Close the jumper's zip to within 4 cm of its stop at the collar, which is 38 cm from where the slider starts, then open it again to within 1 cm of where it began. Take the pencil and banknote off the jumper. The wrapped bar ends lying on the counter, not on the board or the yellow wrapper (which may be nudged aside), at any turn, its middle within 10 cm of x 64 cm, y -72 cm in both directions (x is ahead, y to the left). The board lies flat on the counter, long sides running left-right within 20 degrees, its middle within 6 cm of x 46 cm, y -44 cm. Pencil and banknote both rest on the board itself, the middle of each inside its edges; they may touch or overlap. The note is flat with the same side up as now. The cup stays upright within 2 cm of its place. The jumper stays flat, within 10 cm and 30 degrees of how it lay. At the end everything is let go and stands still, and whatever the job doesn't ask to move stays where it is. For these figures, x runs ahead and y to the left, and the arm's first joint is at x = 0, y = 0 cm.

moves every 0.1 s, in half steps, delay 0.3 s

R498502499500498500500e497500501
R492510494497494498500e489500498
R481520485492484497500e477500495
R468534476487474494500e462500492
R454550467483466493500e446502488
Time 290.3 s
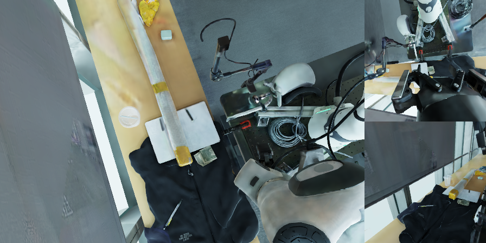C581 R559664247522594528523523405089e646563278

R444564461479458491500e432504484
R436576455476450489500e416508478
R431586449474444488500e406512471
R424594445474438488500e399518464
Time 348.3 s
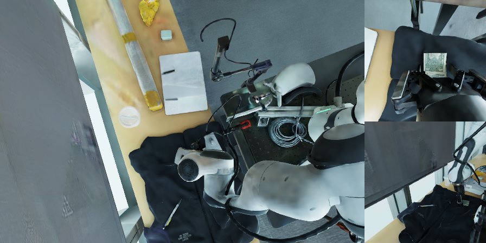C581 R527764253526596513546500411089e583608241

R500498500500500500460
R500498500500500500460
R500498500500500500460
R499500504502500501460
R501500506502500501460
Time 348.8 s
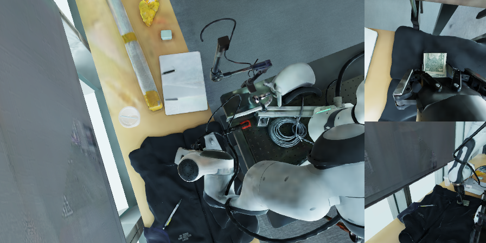C581 R527763253526596513546499411069e583608241

R501500506502500501460
R501500506
R499500504
R501500503
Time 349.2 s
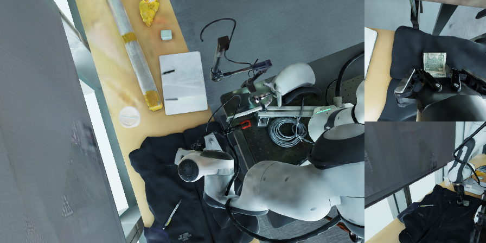C581 R527763253526596513546499411068e583608241

hold
hold
hold
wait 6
R490466515
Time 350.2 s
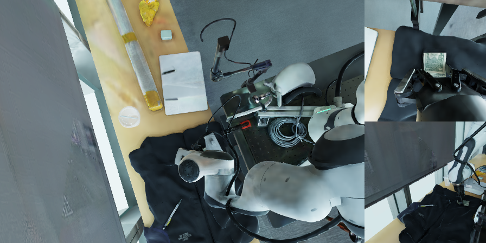C581 R527763253526596513546500411068e584608241

R479432524500498500490
R472432549498490499490
R475438560498484496490
R485454567494478494490
R489472574496476492490
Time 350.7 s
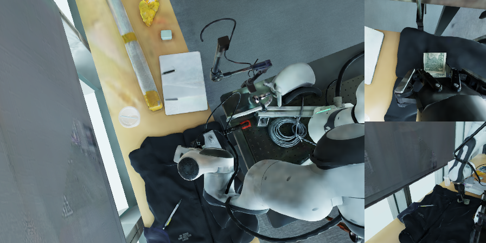C581 R524759258524596516547503412068e584606242

R489484579494474494490
R485490581494472494490
R485492552493480496490
R482496553494478498490
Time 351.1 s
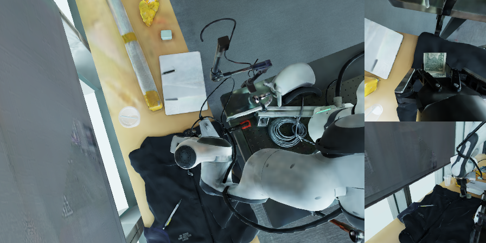C581 R521755271523595519555503417068e583604246

R477498557494476498490
R474500572496472499490
R477500552496478499490
R476504561496478499490
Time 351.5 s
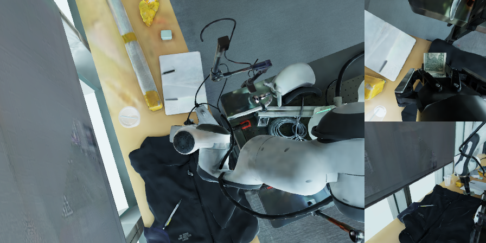C581 R520755282523595520563501422068e581604251

R474506564496476499490
R471508577497472501490
R474508557497478501490
R474512562498480499490
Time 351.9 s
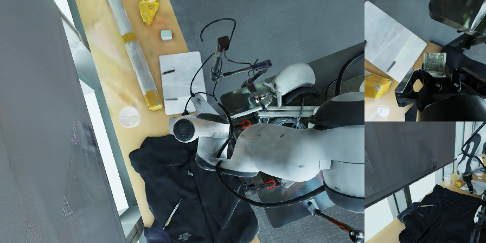C581 R518755293521595522571501429068e579604255

R472516563497480498490
R470518567497478498490
R469526566496484499490
R468530556497488501490
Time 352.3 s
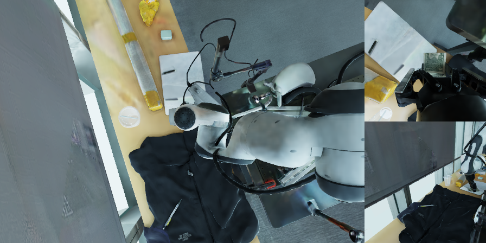C581 R517756304519595524577501436068e576605260

R469532539497490501490
R469532525496492499490
R469528511496494499490
R468526505494494501490
